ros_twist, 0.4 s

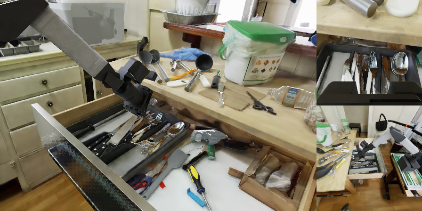R 594 -87 -95, 72 19 -67, 25 -97 -1, 17. Camera 167 -602 310, 62 63 -47, 73 -68 6

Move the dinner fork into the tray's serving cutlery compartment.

twist: {linear: {x: 0.026, y: -0.010, z: -0.058}, angular: {x: 0.00, y: -0.02, z: 0.00}}
gripper: {position: 0.024}
